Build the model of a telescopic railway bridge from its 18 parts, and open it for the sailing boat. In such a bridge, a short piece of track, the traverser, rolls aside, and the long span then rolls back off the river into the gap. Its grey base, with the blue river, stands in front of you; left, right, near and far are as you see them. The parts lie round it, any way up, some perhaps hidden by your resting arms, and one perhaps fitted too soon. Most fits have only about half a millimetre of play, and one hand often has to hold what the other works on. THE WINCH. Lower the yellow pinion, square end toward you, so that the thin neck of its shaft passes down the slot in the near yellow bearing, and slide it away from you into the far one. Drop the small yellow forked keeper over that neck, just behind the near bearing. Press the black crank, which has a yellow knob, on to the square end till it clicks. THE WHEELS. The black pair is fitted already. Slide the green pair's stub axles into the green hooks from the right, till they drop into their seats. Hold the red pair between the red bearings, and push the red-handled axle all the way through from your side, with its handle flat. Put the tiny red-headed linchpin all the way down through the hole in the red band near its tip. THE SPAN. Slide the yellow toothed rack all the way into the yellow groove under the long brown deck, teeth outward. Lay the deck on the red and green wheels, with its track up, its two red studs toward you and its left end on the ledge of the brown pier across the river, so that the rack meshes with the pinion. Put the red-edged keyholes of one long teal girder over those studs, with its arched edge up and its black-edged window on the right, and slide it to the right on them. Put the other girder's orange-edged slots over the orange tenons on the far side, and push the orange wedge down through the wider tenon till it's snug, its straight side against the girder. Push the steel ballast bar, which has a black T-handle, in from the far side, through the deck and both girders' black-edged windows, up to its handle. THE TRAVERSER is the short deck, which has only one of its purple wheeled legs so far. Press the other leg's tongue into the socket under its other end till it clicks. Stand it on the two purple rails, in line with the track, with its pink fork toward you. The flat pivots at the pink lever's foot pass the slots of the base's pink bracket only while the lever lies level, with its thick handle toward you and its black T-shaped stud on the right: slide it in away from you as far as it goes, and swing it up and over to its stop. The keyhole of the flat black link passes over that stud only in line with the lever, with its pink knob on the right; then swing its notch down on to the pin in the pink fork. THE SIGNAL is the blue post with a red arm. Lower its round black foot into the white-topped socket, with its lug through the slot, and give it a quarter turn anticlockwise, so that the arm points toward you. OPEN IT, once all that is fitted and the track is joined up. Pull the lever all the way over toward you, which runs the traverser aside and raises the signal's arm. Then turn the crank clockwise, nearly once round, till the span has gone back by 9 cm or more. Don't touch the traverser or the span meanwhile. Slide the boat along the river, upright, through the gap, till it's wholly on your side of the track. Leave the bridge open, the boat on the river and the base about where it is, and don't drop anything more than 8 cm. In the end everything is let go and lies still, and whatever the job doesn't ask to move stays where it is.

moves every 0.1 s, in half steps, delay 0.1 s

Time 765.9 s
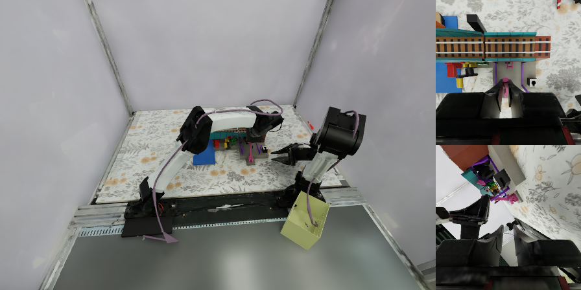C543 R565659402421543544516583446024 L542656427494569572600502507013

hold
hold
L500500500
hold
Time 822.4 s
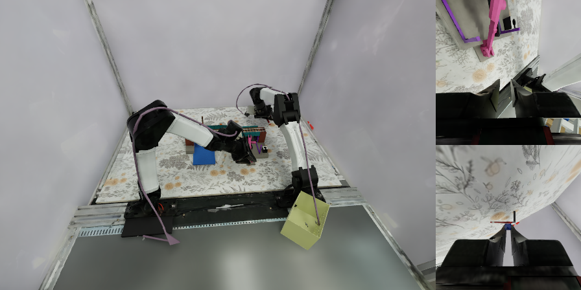C543 R587670489542586530525458587009 L542659395571563532569429485028

R445374429550534537492
R442384432554534541492
R447406433551534541492
R451426434547532540492
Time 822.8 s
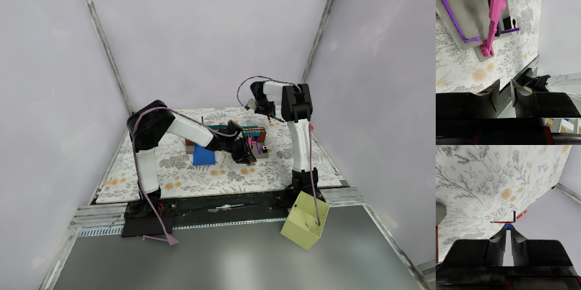C543 R582654475537585538542448574009 L542659395571563532569429485028

R458442451541526535492
R459448449540526537492
R459446446541526538492
R464452453537522534492
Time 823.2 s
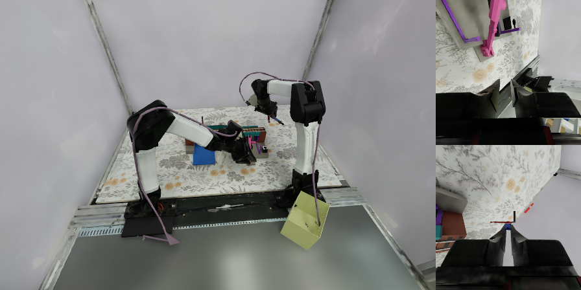C543 R579649464533584544557445562009 L542659395571563532569429485028

R462448449541522538492
R461448448544522541492
R466462457535518536492
R461460456537518540492
